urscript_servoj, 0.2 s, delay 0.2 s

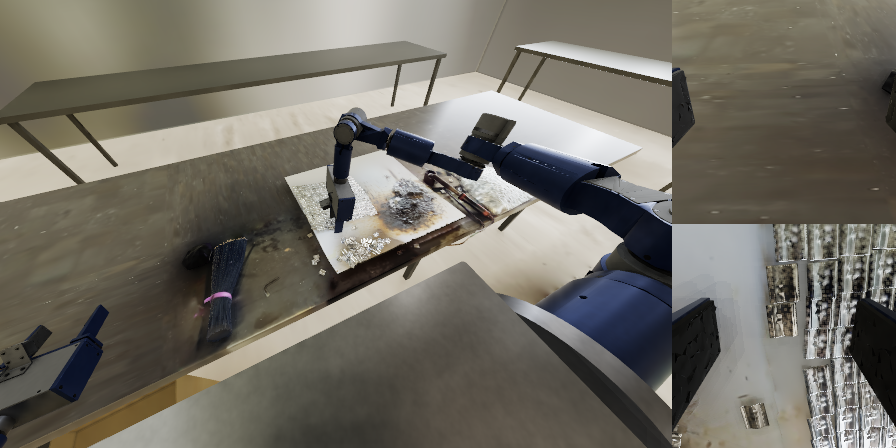R joints -17 69 23 -69 71 96 -35, 534 -226 54, 1 7 -100, 98 -21 0, 59. L joints -71 -12 166 -153 76 83 -104, 450 398 135, 93 0 -36, -1 -100 -1, 86. Torso joints 557. Base. Head -25 50. Camera 114 -28 594, 58 -28 -76, -42 -91 0
servoj([-0.3003, 1.2082, 0.4022, -1.2018, 1.2383, 1.6750, -0.6031]) # right
rq_move(79) # right
servoj([-1.2329, -0.2115, 2.8902, -2.6641, 1.3223, 1.4490, -1.8083]) # left
rq_move(0) # left
set_torso([0.557])
set_base([0.000, 0.000, 0.0000])
set_head([-0.4354, 0.8707])

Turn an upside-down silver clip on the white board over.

servoj([-0.3445, 1.0630, 0.4584, -1.3886, 1.2896, 1.5841, -0.3514]) # right
rq_move(0) # right
set_base([0.000, 0.000, -0.0002])
set_head([-0.4346, 0.8680])
